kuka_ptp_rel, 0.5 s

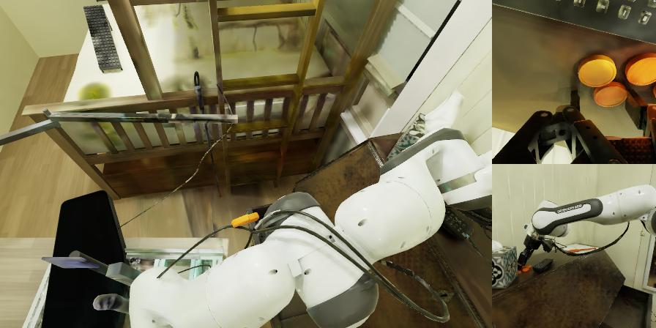R joints 23 47 2 -60 11 132 -29, 781 383 269, 29 32 -90, -74 67 0, 50. Camera 154 9 950, 0 56 -83, 100 0 0

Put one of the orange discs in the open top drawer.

PTP_REL {A1 -0.04, A2 -0.01, A3 0.04, A4 0.07, A5 -0.03, A6 -0.08, A7 0.02}
GRIP(50.6)
